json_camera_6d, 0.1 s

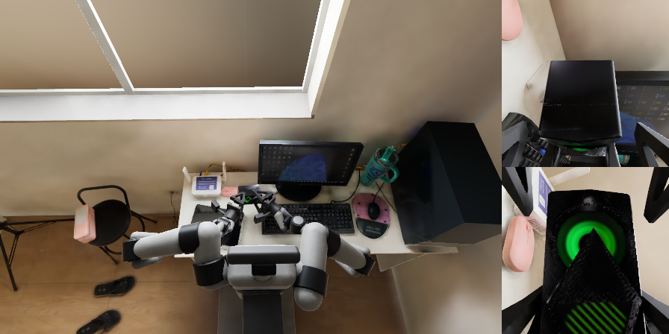R 21 138 1259, -77 -50 38, 12 -71 -69, 62. L -42 156 1228, 41 -55 73, 12 -76 -64, 89. Camera 1300, 0 -51 -86
{"right": {"position": [0.021, 0.138, 1.259], "rotation": [-0.623, 0.489, -0.610, 0.120, -0.712, -0.692], "gripper": 0.062}, "left": {"position": [-0.042, 0.156, 1.228], "rotation": [-0.906, -0.349, 0.241, 0.120, -0.756, -0.644], "gripper": 0.089}}

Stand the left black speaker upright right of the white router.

{"right": {"position": [0.019, 0.142, 1.259], "rotation": [-0.623, 0.473, -0.623, 0.131, -0.723, -0.679], "gripper": 0.022}, "left": {"position": [-0.030, 0.150, 1.243], "rotation": [-0.902, -0.347, 0.258, 0.111, -0.763, -0.636], "gripper": 0.090}}
